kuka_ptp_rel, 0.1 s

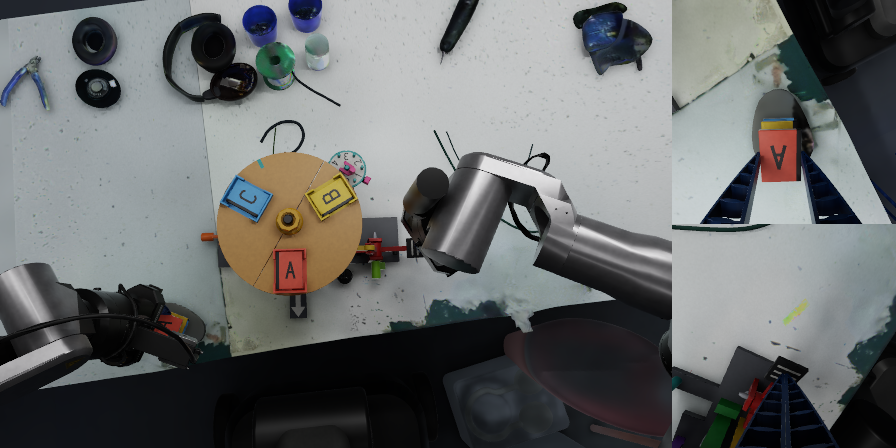R joints -53 -62 65 -106 -66 75 33, 319 -206 82, 0 2 -100, -90 -43 -1, 0. L joints -52 74 -81 -118 -112 -54 -34, 238 241 56, -6 -13 -99, -89 45 0, 39. Camera 241 -57 859, 17 -2 -99, -11 -99 0

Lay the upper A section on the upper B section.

L: PTP_REL {A1 0.13, A2 -0.32, A3 -0.04, A4 0.39, A5 -0.14, A6 0.26, A7 0.06}
L: GRIP(32.9)
